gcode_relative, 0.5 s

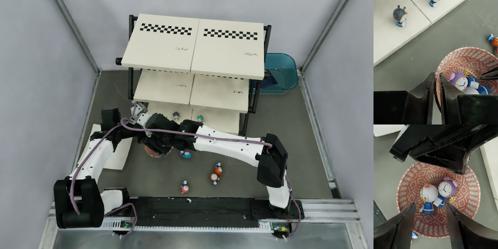R 206 159 169, 31 57 -76, 88 -47 1, 43. L 275 186 143, 43 -79 -43, -75 -58 31, 7. Camera -145 21 958, 49 3 -87, 2 -100 -3

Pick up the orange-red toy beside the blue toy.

T1 G91 G1 X-57.7 Y-79.4 Z-18.4 A-9.7 B12.8 C-19.4 S43.4
T2 G91 G1 X-1.8 Y6.9 Z45.6 A0.1 B-1.4 C5.8 S0.0
